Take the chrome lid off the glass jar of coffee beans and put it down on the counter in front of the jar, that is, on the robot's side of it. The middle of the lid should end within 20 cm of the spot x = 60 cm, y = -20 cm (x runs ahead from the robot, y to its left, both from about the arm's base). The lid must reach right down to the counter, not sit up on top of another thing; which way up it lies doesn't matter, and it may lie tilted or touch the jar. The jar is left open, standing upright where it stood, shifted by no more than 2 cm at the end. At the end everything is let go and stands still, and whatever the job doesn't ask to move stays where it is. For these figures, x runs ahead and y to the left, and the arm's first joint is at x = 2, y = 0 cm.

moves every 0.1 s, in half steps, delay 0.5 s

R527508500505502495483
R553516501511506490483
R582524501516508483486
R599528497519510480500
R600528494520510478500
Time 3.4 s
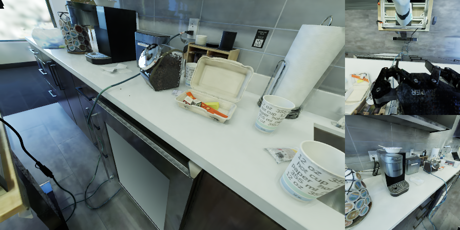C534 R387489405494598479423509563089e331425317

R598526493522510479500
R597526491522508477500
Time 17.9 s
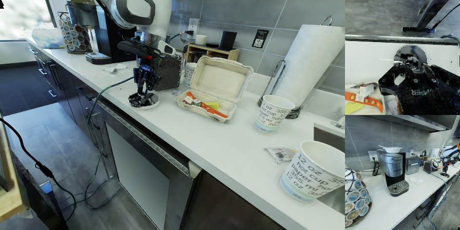C534 R474567377484597480422501563041e386447351

R498506500
R498506500500502500531
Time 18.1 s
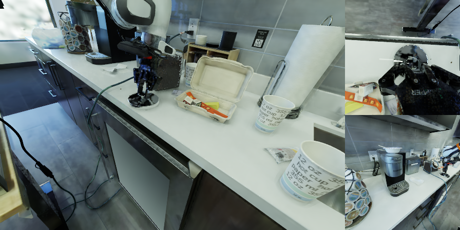C534 R474568378484597480422500562041e386447351

R498506500500502500531
R498506500500502500531
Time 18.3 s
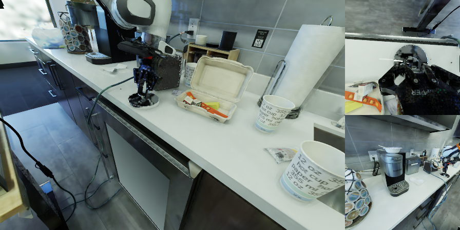C534 R474568378484597480421500562041e386447351

R500502502500502500523
R503494503502502499513
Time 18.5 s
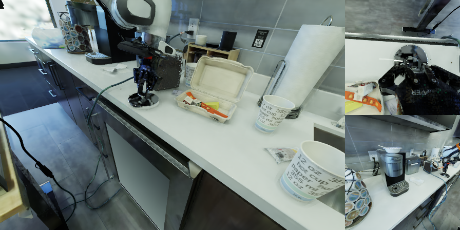C534 R474568378484597480421500562041e386447351

R503488505
R503488505
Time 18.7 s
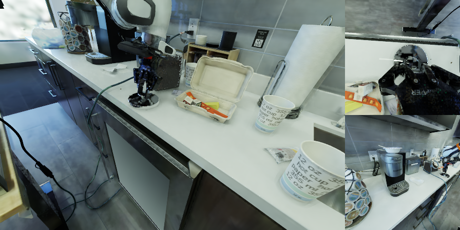C534 R474568378484597480421500562045e386447351

R499490504
R497492503
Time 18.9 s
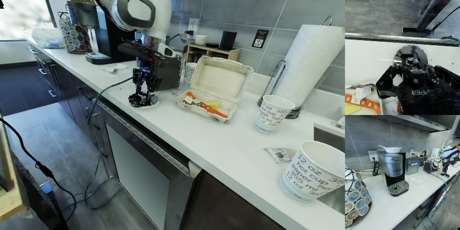C534 R473570377483596479421500562063e387448351

R496494501
R494496501
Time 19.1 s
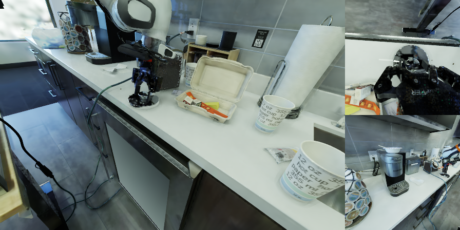C534 R474570377484596479421500562071e387448351

R494498499
R494498499
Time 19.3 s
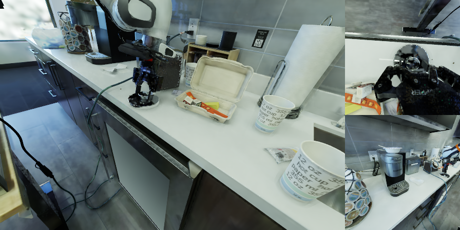C534 R474569377484597479421500562071e387448351

R493466496
R493430496
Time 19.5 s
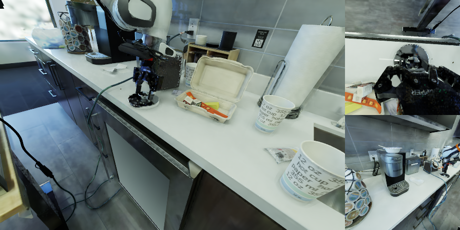C534 R475569378484597480421500562071e387448351

R493388496
R491358494
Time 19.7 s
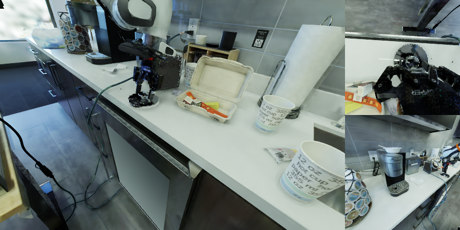C534 R475569378484597480422500562071e387448351

R493388494
R494430492
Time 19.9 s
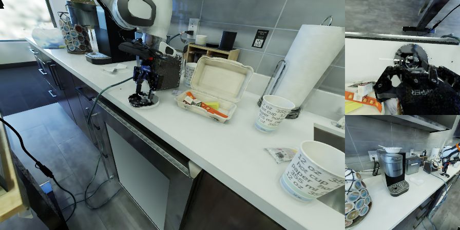C534 R475568378484597481422500562071e386447351

R494474490493498502500
R496500491493498504500
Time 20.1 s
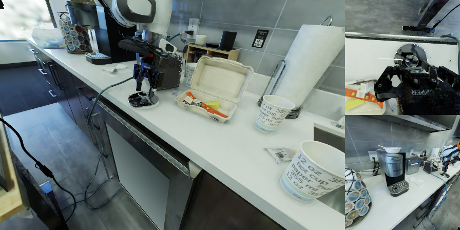C534 R475563379485597481422500562071e385445349

R498508491491496504500
R498508491491496504500
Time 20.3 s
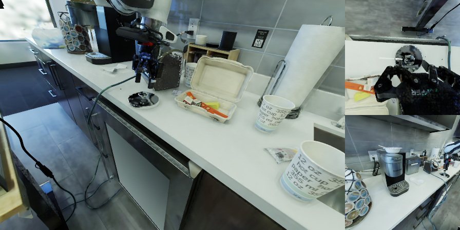C534 R475554379485597482422499563071e382443348

R502506492493496502500
R505504495494498501500
